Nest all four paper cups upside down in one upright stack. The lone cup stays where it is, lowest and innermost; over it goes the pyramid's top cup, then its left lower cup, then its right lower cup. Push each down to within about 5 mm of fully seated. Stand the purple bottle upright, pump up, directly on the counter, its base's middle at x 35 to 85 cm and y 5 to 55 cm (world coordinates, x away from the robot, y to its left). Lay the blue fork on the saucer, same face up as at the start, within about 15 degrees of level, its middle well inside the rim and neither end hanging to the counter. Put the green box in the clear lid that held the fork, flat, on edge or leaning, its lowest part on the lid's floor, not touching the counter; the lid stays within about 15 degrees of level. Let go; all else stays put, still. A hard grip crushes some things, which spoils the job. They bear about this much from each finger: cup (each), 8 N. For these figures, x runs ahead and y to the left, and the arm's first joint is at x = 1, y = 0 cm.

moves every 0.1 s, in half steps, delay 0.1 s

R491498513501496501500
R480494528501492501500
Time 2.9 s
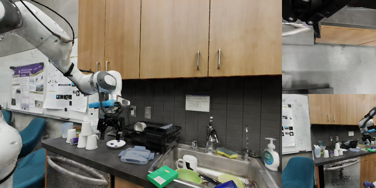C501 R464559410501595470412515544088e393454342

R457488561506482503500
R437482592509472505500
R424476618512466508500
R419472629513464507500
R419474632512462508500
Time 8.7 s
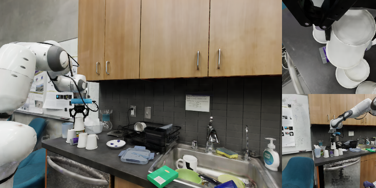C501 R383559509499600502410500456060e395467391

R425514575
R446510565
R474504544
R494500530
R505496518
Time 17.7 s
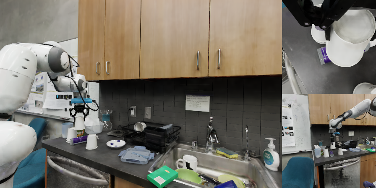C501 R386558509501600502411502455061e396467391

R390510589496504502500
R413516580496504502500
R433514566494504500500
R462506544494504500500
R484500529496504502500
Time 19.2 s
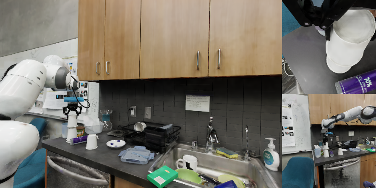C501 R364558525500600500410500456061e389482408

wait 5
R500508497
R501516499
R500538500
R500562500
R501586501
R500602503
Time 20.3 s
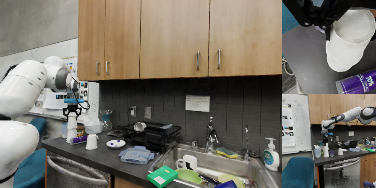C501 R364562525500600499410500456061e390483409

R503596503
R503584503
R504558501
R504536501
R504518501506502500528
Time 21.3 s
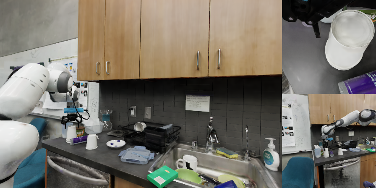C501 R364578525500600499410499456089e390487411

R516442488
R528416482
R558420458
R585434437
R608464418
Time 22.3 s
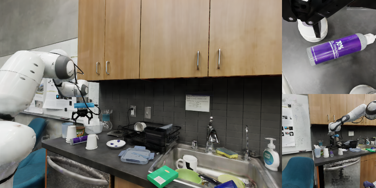C501 R389567514503600500409502458088e398473398

R604522405502498507500
R601518408502498507500
R578512425503498506500
R557506441503496506500
R524500462503496506500
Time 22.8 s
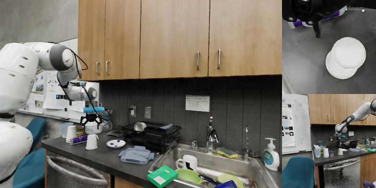C501 R411573500503600498409502458088e402466388

R502494480503496506500
R490492491505496507500
R488492495505496507500
R489492498505496507500
R490492499503498506500
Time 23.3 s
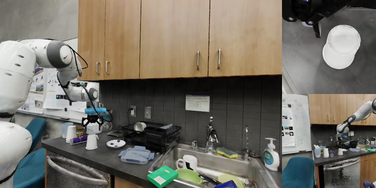C501 R415574495503600499410502457088e402464385

R494492497
R497494497
hold
hold
hold
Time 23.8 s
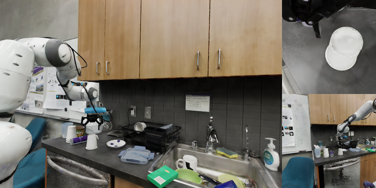C501 R414573495500600500410500457088e402463384

hold
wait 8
R500512503
R500522503
R500548503
R500572503
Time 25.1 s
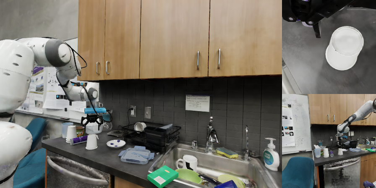C501 R414574495500600500410500456088e402464384

R503578503
R503578503
R504556504
R504536504
R504518504500500497472
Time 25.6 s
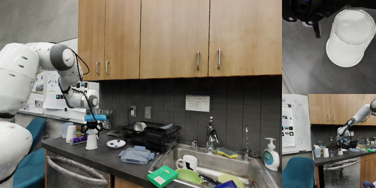C501 R414586495499600500410499457088e403466389

R504508504500500497472
R503504503500500497475
R503504503500500497485
R503504503500500497495
R504504501
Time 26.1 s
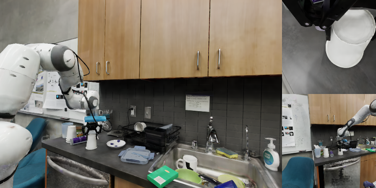C501 R414587495499600500410499457060e404467389

R504484501
R503466503
R499422504
R492382506
R465364517
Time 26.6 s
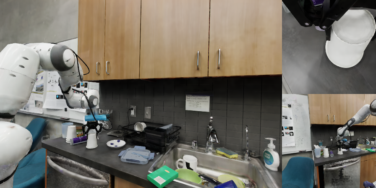C501 R414583496499600501410500457060e403466388

R437364527
R406384544
R386404556
R378422565
R380432574494502500500
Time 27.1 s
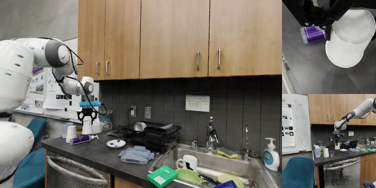C501 R401561503500600503410501456060e399464386

R382452581494502500500
R382470590494502500500
R382490593494502500500
R381502594493502499500
R403508582493504499500
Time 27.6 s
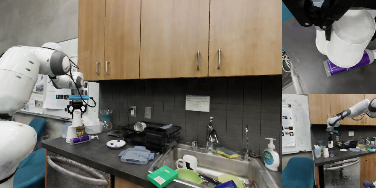C501 R376553515500600503411501455060e394470395

R425508570494504500500
R461504548494504500500
R489498530
R506492517
R509488508
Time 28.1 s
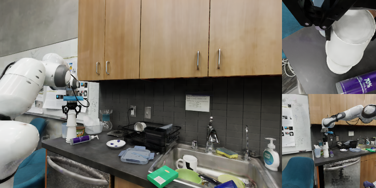C501 R363555525500600501411500455060e389481406

R509488502
R507490501
R504494501
hold
hold
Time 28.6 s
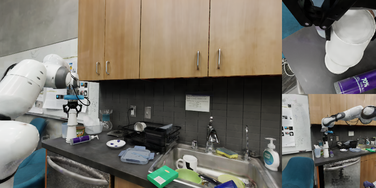C501 R364554525501600500410500456060e389482408

hold
hold
hold
hold
hold
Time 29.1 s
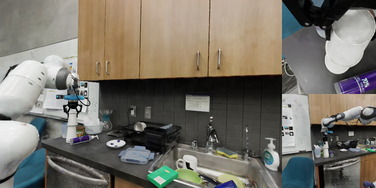C501 R364554526500600499410500457060e390483409

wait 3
R501506499
R500516497
R499538499
R499560499
R499586501
R499602504
R502598504
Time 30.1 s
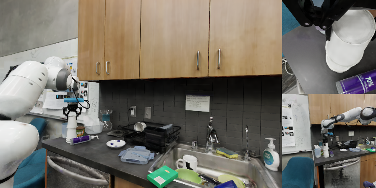C501 R364561525500600498410499456060e390484409

R503586503
R504560501
R504538501
R504520501506502500528
R504510501506502500528
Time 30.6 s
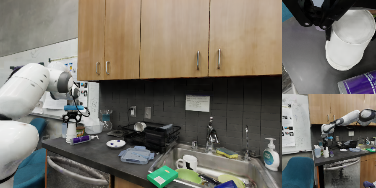C501 R364574525500600498410499456062e390487411

R504506501506502500525
R506506500504500498516
R506486500504500498507
R506464497
R511436494503492500500
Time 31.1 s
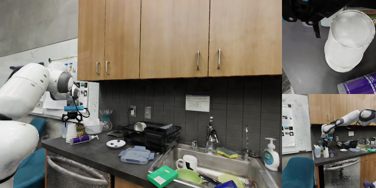C501 R363574526500600499410499456088e390486411

R515414492503484503500
R528426488500462506500
R535446483498444511500
R540472480496432516500
R539490479497426519500
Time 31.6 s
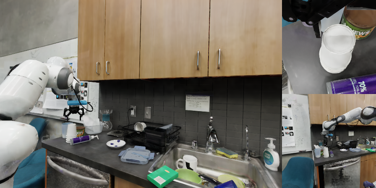C501 R368563527499600502419500441088e393482408

R537498474497424521500
R533498473497422521500
R529496475499422521500
R526496475499422521500
R520508475499420521500
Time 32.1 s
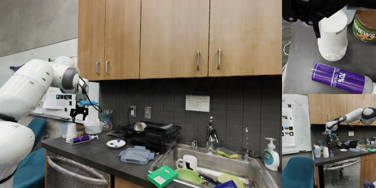C501 R378563525490600499454495411088e400482407

R516520477498420523500
R511534483498420523500
R508544488498420526500
R507550493498422526500
R508550497498422526500
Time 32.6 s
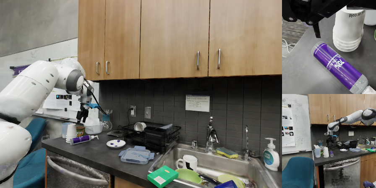C501 R383568521484598492501492400088e406484408

R511546502500422524500
R514544505501422525500
R519544506501422523500
R520544508501422523500
R516536509501436520500
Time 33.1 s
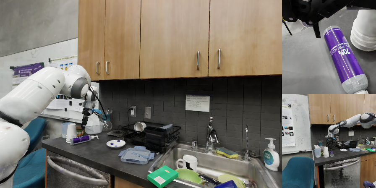C501 R387577519480596483547494412088e410491412

R509528511501448517500
R503516511501468514500
R499504510500480511500
R498498509500488508500
R499496507499492507500
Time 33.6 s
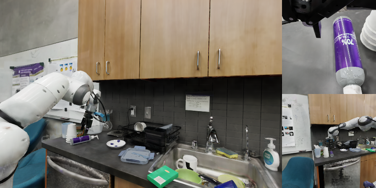C501 R389582519479595478567498426088e411497416

R497496506499494507500
R499498504499494507500
R497500506499496504500
R499502504
R497502503
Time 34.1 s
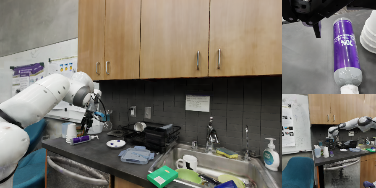C501 R389581519477595477569499428088e411499417

hold
hold
hold
hold
hold
hold
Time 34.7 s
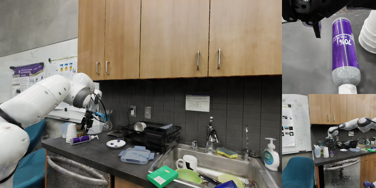C501 R389582520476594477570500428088e412500417

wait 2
R504498498
R504498498
R504512498
R504526498
R503556497499502501496
R500582497
R499594499500502503489
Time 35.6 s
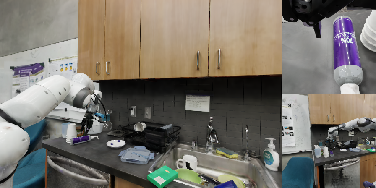C501 R389584519477594476569499428086e412501418

R497594503500500503492
R497572503503500503493
R497550506
R497528506504500501460
R497514506504498501460
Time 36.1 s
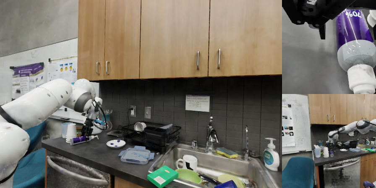C501 R389597519475593474569498427074e413505419

R497508506504498501460
R497508506504498501460
R499508504504498501460
R499508504504500501460
R499508504503500500460
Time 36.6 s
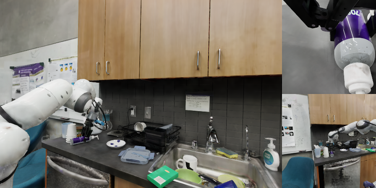C501 R389597519475593475569499428047e413506420

R499508504503500500460
R499498501
R499488501
R507460495507502490490
R514434491511504483490
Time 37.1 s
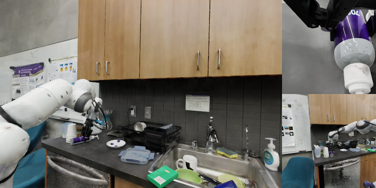C501 R389597520475594476569500428047e412504419

R529414480518510465490
R543398469525516452490
R555400455529518442490
R558408442530520438490
R561422437531522436490
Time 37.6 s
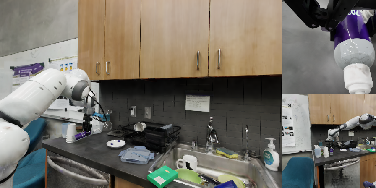C501 R393587522495600493566498425047e410491412

R561434437533524435490
R560440441534524436490
R557442447536524438490
R556444451537522439490
R555446455540522439490
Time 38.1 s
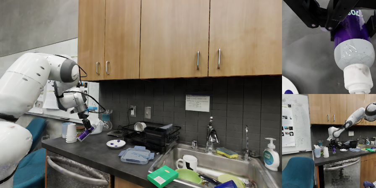C501 R404579516534593511555489417047e402474399

R552450461541522440490
R551452465541522440490
R546460471543522442490
R543464474543524439490
R537470480544524440490
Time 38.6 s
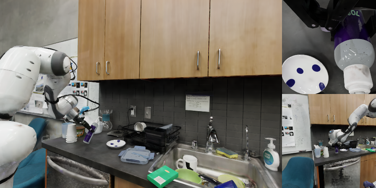C501 R412576510567570525544490411047e394470395

R531476487544522440490
R524480498539518449490
R519482503532516459490
R515476511526512472490
R511468515521510484490
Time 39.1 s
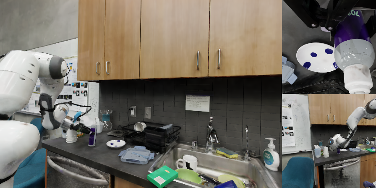C501 R417577505586542529534494406047e389473399

R509468517517508491490
R508468518514508491490
R506468517512506492490
R504468517512506492490
R501472517511506494490
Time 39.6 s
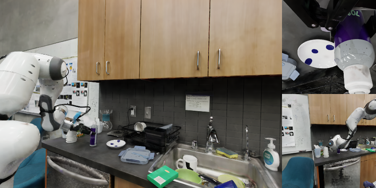C501 R418576506588538529532497405047e388474400

R500480511507504495490
R499492507
hold
hold
hold
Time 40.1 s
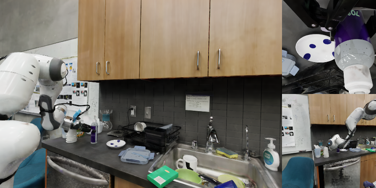C501 R418573508590534528530500405047e387475400

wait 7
R501504499
R501510499
R501522499
R501532499
R499534499
R499530499
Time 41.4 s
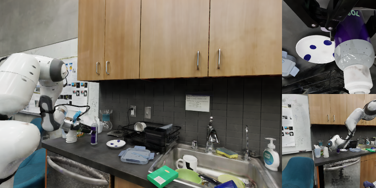C501 R418575507590534528530499405047e387476401

R499522501
R499514501
R497508503501500501540
R499508501501500501540
R499508501501500501540
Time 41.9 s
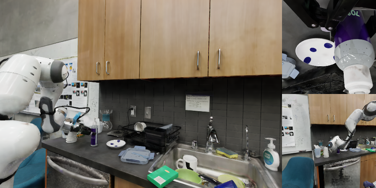C501 R418577507590534528530499405051e387477402

R499510501501500501534
R499512499501500501525
R499512499499500501516
R486500495499500501507
R473488491
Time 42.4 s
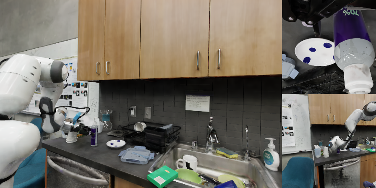C501 R418578507590534528530500405089e387477402

R443468480
R419450467
R414442434502510510500
R418440403502516518500
R439448365505524529500
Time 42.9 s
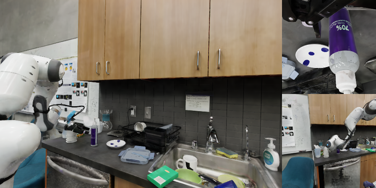C501 R407574505589535529530502405089e384474399

R459454338507530537500
R487458334507534542500
R506462340509536546500
R538470370512540555500
R566478395515542557500
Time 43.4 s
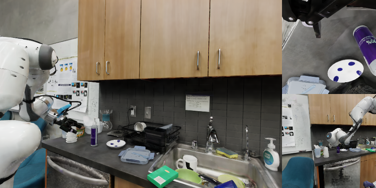C501 R399567483584553514509511401089e385464384

R590484417517544562500
R599490428517544562500
R611498442514538556500
R618506451513532550500
R627514459510526545500
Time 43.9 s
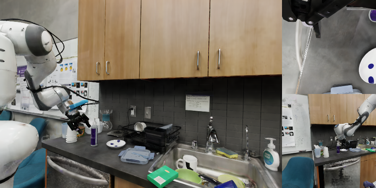C501 R418565471563578499475519405089e392457368

R633522465510524542500
R636526470510522539500
R636526476510522539500
R637524482510520539500
R637526487511520538500
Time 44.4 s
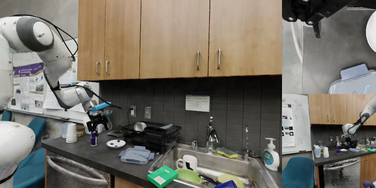C501 R446568465543590494454516413089e398456365

R641526497511520538500
R643528504511520538500
R649528509513520536500
R651528514513522536500
R652528515513520533500
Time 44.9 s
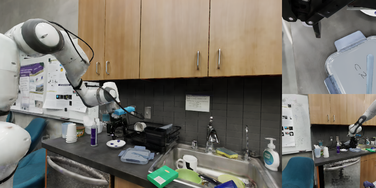C501 R473572460521598495437509423089e406458370

R652528515511520535500
R624524516508516529500
R597518519507510525500
R555510523506504517500
R522502526505500513500
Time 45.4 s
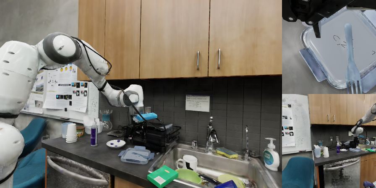C501 R498577459505600498426502433089e418465380

R504496522505498510500
R495492517506496508500
R493492513505496507500
R492494512505496507500
R495494509503496506500
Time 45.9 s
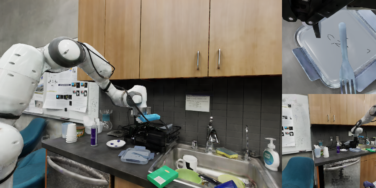C501 R500578461502600498426500433089e421467382

R497498506
hold
hold
hold
hold
